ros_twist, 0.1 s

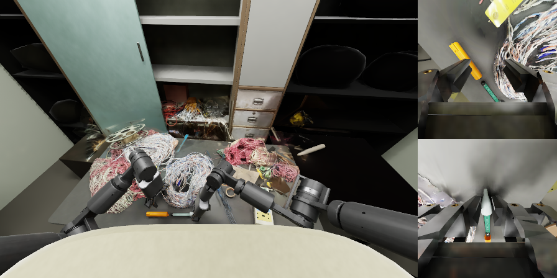R 386 73 21, 1 28 -96, -100 2 0, 18. L 439 249 68, -1 -1 -100, 85 -52 -1, 57. Base. Camera 115 -1 800, 73 0 -68, 0 -100 0

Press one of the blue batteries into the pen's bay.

right_twist: {linear: {x: 0.000, y: 0.000, z: 0.000}, angular: {x: 0.00, y: 0.00, z: 0.00}}
right_gripper: {position: 0.000}
left_twist: {linear: {x: 0.093, y: -0.079, z: -0.010}, angular: {x: -0.03, y: 0.01, z: -1.04}}
left_gripper: {position: 0.058}
cmd_vel: {linear: {x: 0.000, y: 0.000}, angular: {z: 0.00}}
